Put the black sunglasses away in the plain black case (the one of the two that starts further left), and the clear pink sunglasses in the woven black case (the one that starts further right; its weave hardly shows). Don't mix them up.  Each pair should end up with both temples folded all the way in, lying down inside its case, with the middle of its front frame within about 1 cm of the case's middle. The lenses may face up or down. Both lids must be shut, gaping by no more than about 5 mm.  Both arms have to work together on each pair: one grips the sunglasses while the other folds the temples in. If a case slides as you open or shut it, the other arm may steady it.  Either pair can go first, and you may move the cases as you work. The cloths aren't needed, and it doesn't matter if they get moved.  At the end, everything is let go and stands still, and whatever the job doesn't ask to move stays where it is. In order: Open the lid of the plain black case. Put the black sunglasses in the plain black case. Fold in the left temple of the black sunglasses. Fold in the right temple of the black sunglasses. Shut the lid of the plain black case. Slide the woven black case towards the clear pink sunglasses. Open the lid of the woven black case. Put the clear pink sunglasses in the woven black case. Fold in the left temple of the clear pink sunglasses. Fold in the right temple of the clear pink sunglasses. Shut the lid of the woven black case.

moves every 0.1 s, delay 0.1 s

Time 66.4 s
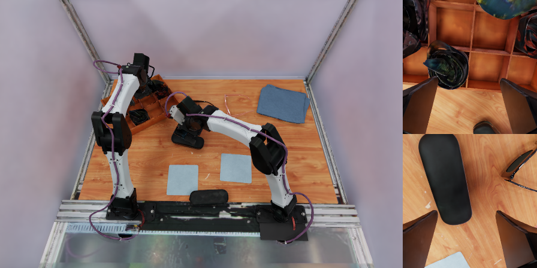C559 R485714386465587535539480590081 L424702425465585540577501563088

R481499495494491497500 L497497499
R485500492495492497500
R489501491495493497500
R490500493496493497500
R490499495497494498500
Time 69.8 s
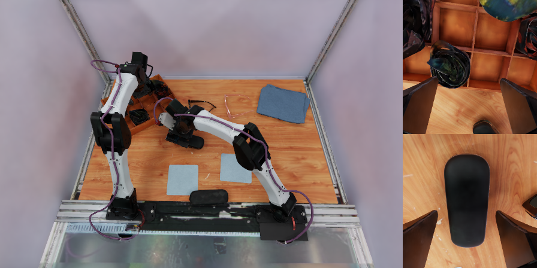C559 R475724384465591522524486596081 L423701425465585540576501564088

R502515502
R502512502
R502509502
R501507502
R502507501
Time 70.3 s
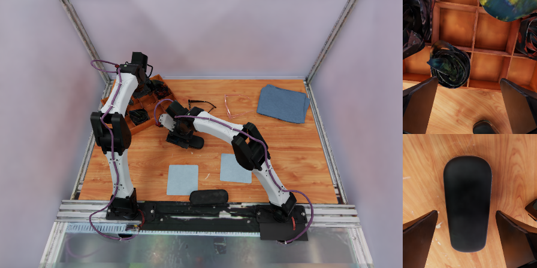C559 R475725384465591522524486596081 L423701425465585540576501564088

R502507501
R502507500
R501504501
hold
hold
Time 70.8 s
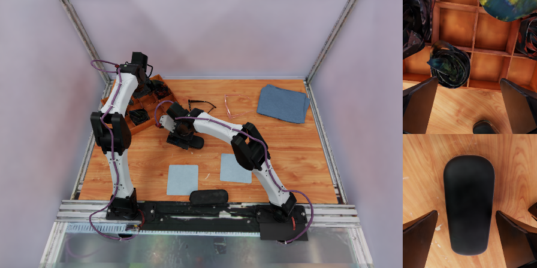C559 R475727384465591522524486596081 L423701425465585540576501564088

hold
hold
hold
R501500500500500500472
R501500500500500500472
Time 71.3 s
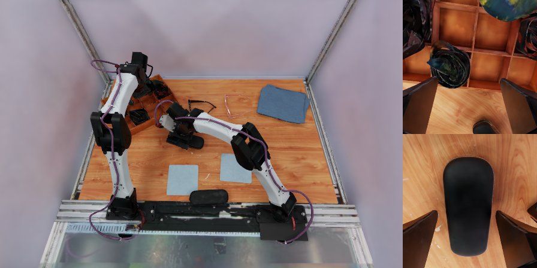C559 R475727384464591522524486596073 L423701425465585540576501564088

R501500500500500500480
R501500499499500500493
R501500499499500500493
R501500499499500500493
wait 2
R501498497495505501490
R502496496490509503490
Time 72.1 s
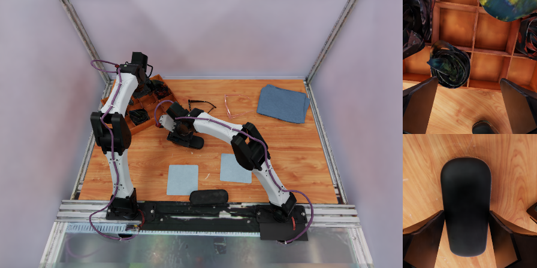C559 R475727385464591522524486596061 L423701425465585540576501564088

R501494495486514504490
R501493494484517505490
R501493492483519506490
R501492490482520507490
R500492489482520507490
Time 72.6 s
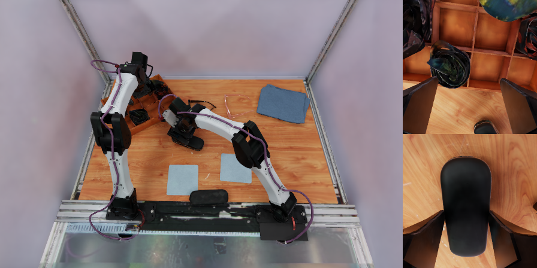C559 R476726386461591516540501592061 L423701425465585540576501564088

R500492487481520508490
R499492487481520509490
R499492486482520510490
R500492485482520511490
R500491484483519511490
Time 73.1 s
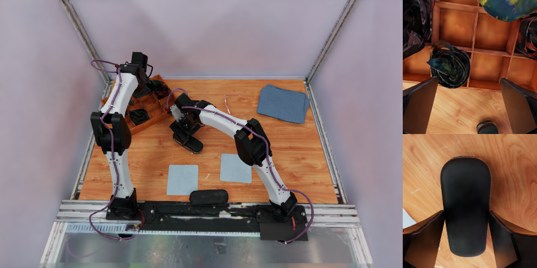C559 R477725386453588511560522577061 L423701425465585540576501564088

R500492483485514508490
R499494483488509505490
R499494483491505502490
R498495483493502501490
R498495483493501501490
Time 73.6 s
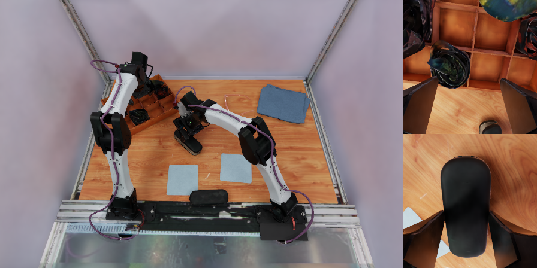C559 R478725387450586511565529570061 L423701425465585540576501564088

R499495483494501500490
R499495484494500500490
R499495487496500500490
R499495489
R499495491
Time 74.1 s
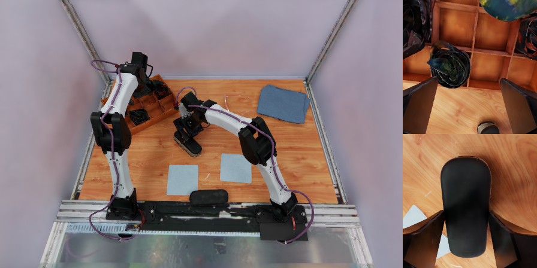C559 R478725384449586508566534567061 L423701425465585540576501564088

R500495493
R500495496
R500495500
R500495504
R500496506
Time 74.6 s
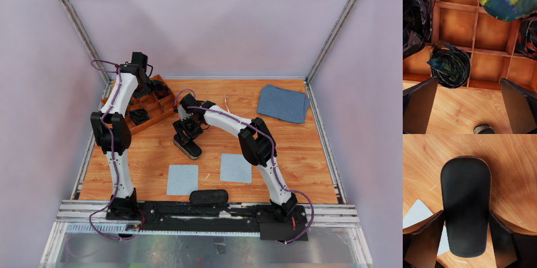C559 R478725381450586504566535567061 L423701425465585540576501564088

R500496507
R500496507
R500496506
R500496506
R500496506
R500497506
R500499505
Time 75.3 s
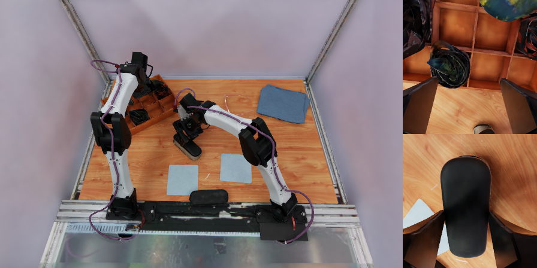C559 R478724381450586505566535567061 L423701425465585540576501564088

R499500504
R499500504
R499500504
R499500504502500500529
R498500503502500500529
R498499502501500500524
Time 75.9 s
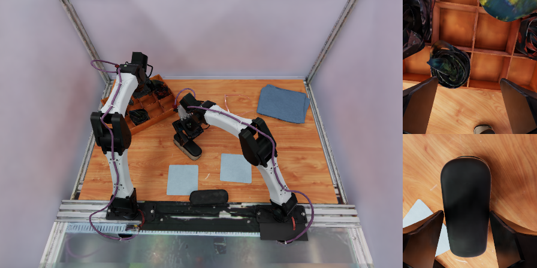C559 R478724381450586506566534567087 L423701425465585540576501564088

R499499502
hold
hold
hold
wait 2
R499496498506499494500
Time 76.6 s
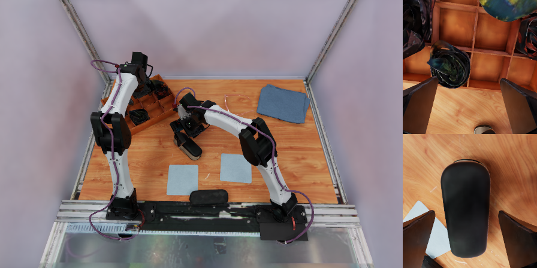C559 R477723382449586507566533567088 L423701425465585540576501564088

R500493495512499488500
R501491494516500483500
R499490491518499481500
R502490494519500480500
R507492500520502479500
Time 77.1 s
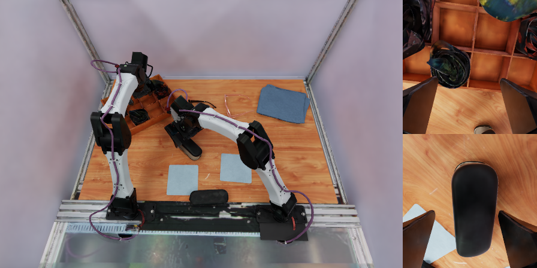C559 R474720379461590520567512573088 L423701425465585540576501564088

R512499504520503478500
R514505505520504477500
R514514504520503477500
R512520503519503476500
R511525503517503477500
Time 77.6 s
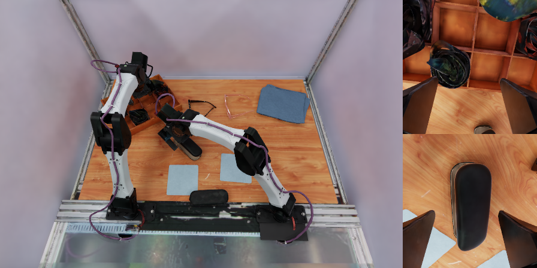C559 R473716379478587543567481572088 L423701425465585540576501564088

R511529504515503478500
R514527505512504481500
R515521507510504483500
R516515510507503487500
R517514511505502490500
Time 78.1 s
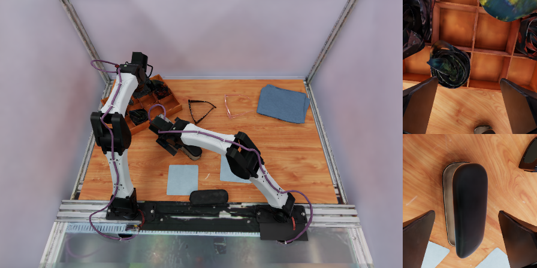C559 R474720380492583556564461567088 L423701425465585540576501564088

R518513511503502492500
R519513511501502493500
R520509511501502494500
R521505513501502494500
R521499513501502495500
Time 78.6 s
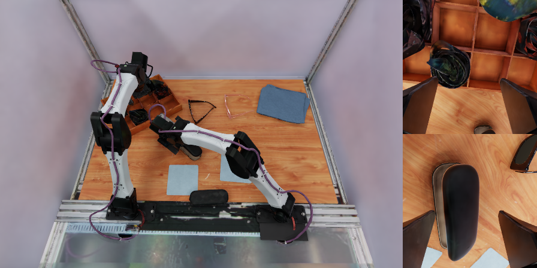C559 R476720382495582557561458567088 L423701425465585540576501564088

R520492512501502496500
R520487512501502496500
R520482511501502497500
R518477510501502497500
R515473508
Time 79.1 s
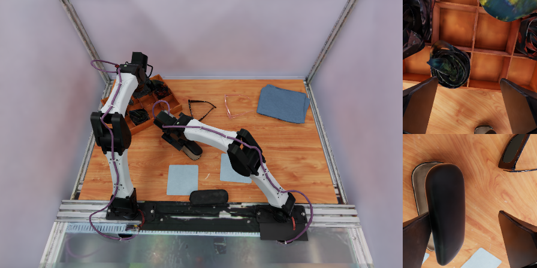C559 R481718386497582557561456566088 L423701425465585540576501564088

R511463505
R510455501
R518460498501497504500
R526473496501492510500
R535489493500489513500
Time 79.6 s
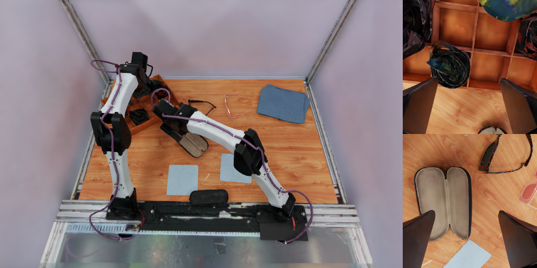C559 R486704385491582557560459568088 L423701425465585540576501564088

R528489499502487520500
R512488506505487523500 L515502499500503500500
R503491506505487522500 L530504498500506500500
R499494504504487520500 L541506497500508500500
R495499503503490514500 L536506497500507500500
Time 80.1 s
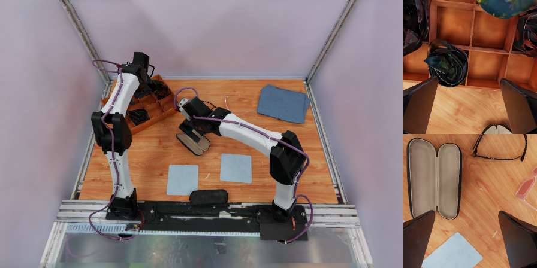C559 R496698385468576557560469574088 L429701425467585542579501561088

R500500502502490513500 L535508496500506500500
R502498501502490514500 L533509496500504501500
R508499499502489515500 L537510496500505501500
R506498500502492512500 L529509496500503501500
R503495501503491514500 L533511497499504501500
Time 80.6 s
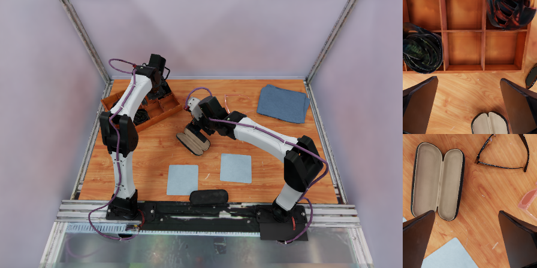C559 R501697385453569555557476579088 L445702423472585545585500552088

R502496499503490514500 L533511498500504501500
R508500497502489515500 L538511498500505502500
R506500499501492512500 L528506500501503501500
R504497499502491513500 L533501500502504501500
R502496497502489514500 L533499501503504501500
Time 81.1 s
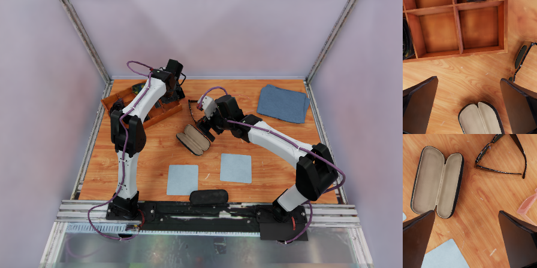C559 R505693385439560552553482583088 L459706421476586546590502544088

R507499495501488515500 L538500500503505501500
R506500496501490512500 L527502499501503502500
R504497496502489513500 L531504497500504502500
R503497494502488514500 L532504497500504502500
R508498493502487515500 L537504497500505502500
